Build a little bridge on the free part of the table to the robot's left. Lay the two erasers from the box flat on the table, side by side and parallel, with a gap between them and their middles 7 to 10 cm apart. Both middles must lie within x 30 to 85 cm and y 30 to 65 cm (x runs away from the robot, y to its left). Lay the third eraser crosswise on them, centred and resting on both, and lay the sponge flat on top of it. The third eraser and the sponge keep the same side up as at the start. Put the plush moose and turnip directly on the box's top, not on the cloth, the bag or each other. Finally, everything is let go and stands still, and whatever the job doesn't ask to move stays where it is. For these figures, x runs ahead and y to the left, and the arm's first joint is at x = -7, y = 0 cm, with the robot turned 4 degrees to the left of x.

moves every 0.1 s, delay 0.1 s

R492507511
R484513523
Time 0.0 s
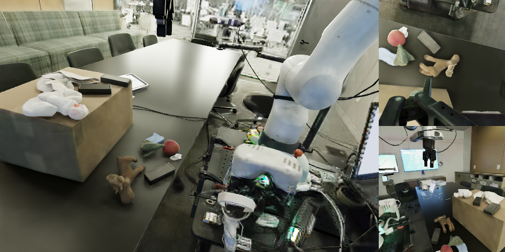C532 R490528397509599490491491401087e602457392

R471524542
R460532558501500501500
R452537569502500501500
R448539574503500501500
R445539574504500501500
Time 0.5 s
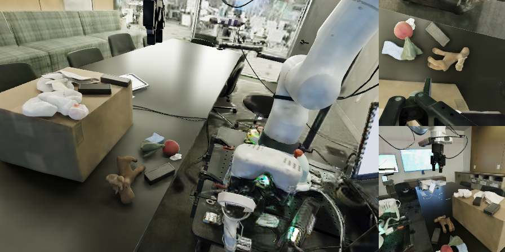C532 R477541417507599490489491401087e588457396

R444538574504500501500
R444537574504500502500
R443537575504500502500
R443537576505500502500
R443537576505500502500
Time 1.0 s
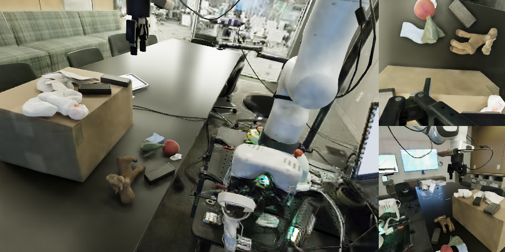C532 R461554439504600493487494401087e569461403

R443537576505500501500
R442538577504500501500
R442539577504500502500
R441541577504500502500
R444544571503500502500
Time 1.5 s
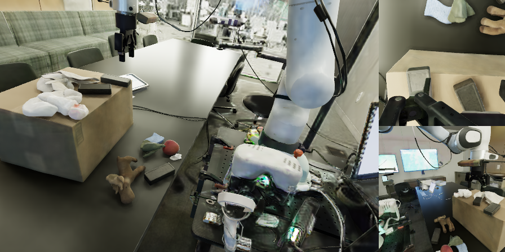C532 R444569465502600499485499401087e548473413

R446546565
R456545548
R466543533
R477528519
R483513510
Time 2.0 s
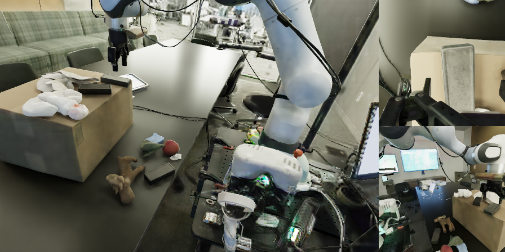C532 R433587482503600500485501401087e533488422

R487500506499499503500
R490494505499499503500
R492494504499499503500
R494496503
R496499503
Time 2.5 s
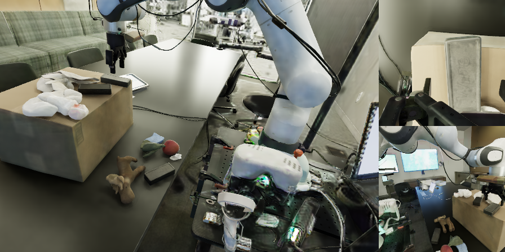C532 R431587483501600500485501401087e531492423

R498501502
R498502501
R499502500
R499501499
hold
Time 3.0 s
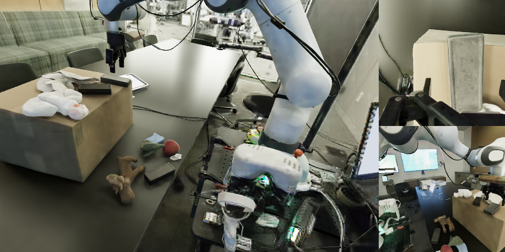C532 R430587483500600500486500401087e531492424

hold
hold
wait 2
R499516497500494500500
R497532494500488500500
R498540494500489500500
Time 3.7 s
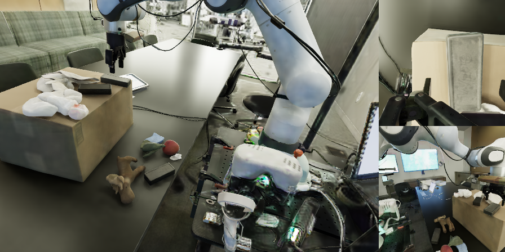C532 R429589482500600499490499400087e531494424

R500542496501493500500
R502528499501496499500
R503514500
R503503500
R502498501
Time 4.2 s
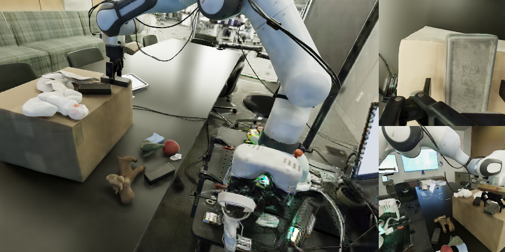C532 R429600481500600499496499400087e528497425

R502497501501499500460
R502497501501500500460
R503498500501500500460
R503498500501500500460
R504498500501500499460
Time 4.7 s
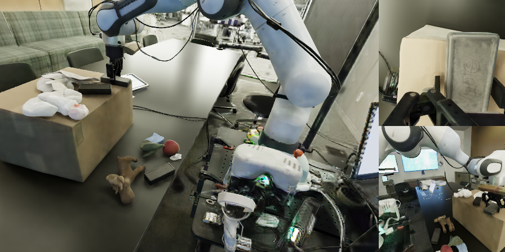C532 R428599482500600499496499400055e529497425

R504499499501500499460
R504500499500500499460
R503500498500500500460
R502500498500500500460
hold
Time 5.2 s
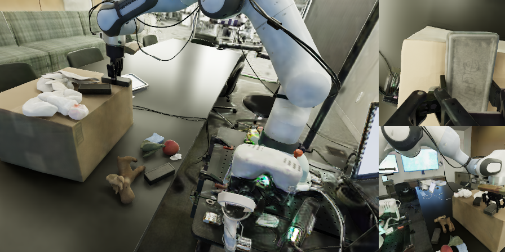C532 R429599482500600500497500400053e529497425

hold
hold
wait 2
R499487501
R499474500
R503459492
